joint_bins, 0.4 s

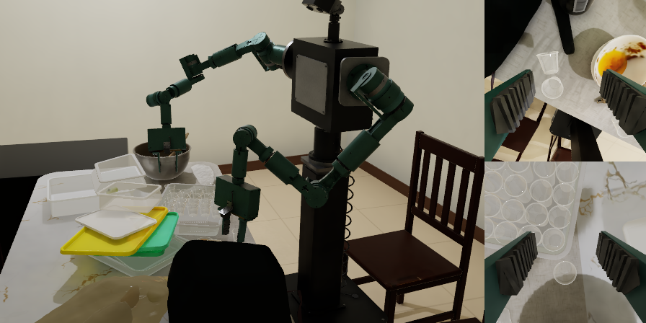R joints -40 41 31 -78 85 63 -43, 501 -288 132, 10 44 -89, 97 -24 -1, 58. L joints 48 91 -73 -88 -7 123 -56, 439 326 134, 11 5 -99, 37 -93 -1, 62. Camera 902 1676 888, -32 -88 -34, -94 34 0

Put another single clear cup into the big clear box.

121 123 131 129 131 127 114 184 124 122 115 143 118 127 131 195
